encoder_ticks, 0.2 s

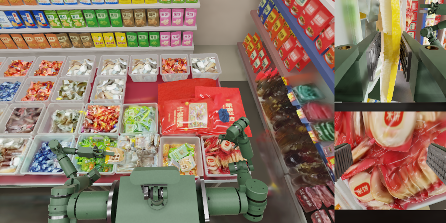R joints 143 -76 69 103 41 -142 -117, 383 -455 216, 5 -2 -100, -43 -90 0, 82. L joints -110 -85 52 -81 -71 131 0, 353 330 174, -3 -97 -24, -2 -24 97, 20. Camera -114 -35 1403, 55 -1 -83, -3 -100 0
3676,1186,2833,3220,2516,427,716,82,794,1079,2643,1130,1240,3542,2047,20

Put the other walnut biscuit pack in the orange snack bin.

3676,1186,2833,3220,2516,427,716,85,794,1079,2643,1130,1240,3543,2046,16
